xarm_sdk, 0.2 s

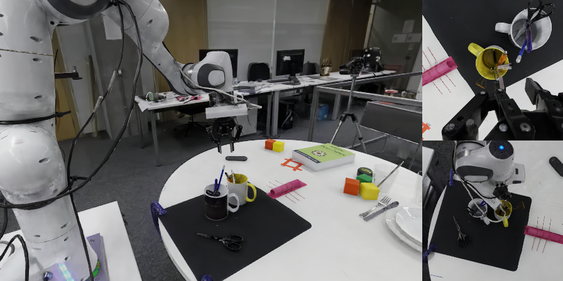R 552 110 219, 2 -11 -99, -88 47 -7, 36. Camera 125 -579 576, 44 82 -37, 88 -48 -3
arm.set_servo_cartesian([551.7, 109.8, 219.1, -176.0, -5.2, -118.2])
arm.set_gripper_position(350)

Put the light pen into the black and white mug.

arm.set_servo_cartesian([576.5, 118.6, 192.3, -177.1, -4.4, -112.1])
arm.set_gripper_position(353)
